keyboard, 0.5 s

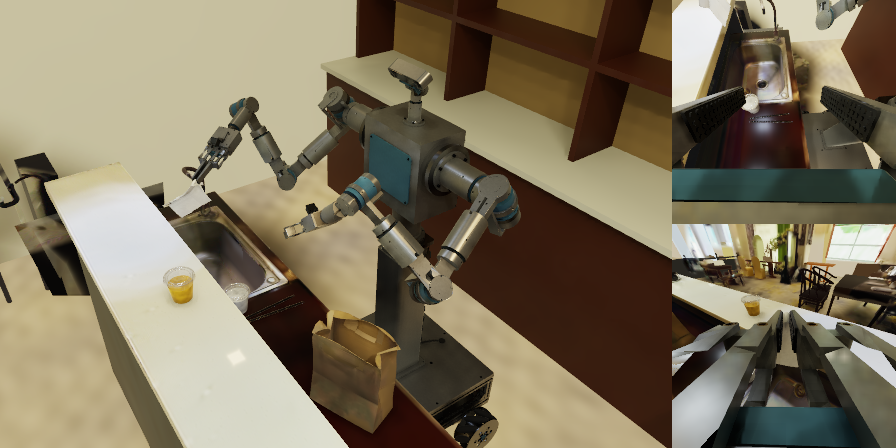R -440 982 1694, -41 33 -85, -90 -2 43, 8. L -104 1037 1480, -37 67 64, 87 0 50, 92. Base. Camera 1393, 0 56 83, 100 0 0

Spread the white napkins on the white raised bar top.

R> a16 r11 w32 k2 e6 x6 B 0 0 -0.1
